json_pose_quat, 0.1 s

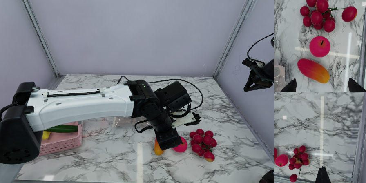R 334 -443 238, 23 20 -95, 0 -98 -20, 0. L 181 -125 142, 14 -46 -88, -99 -15 -8, 79. Camera -89 2 574, 76 -1 -65, 0 -100 2
{"right": {"position": [0.334, -0.443, 0.238], "rotation": [0.102, -0.988, 0.011, -0.117], "gripper": 0.000}, "left": {"position": [0.181, -0.125, 0.142], "rotation": [0.128, 0.728, -0.639, 0.211], "gripper": 0.079}}

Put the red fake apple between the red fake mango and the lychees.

{"done": true}
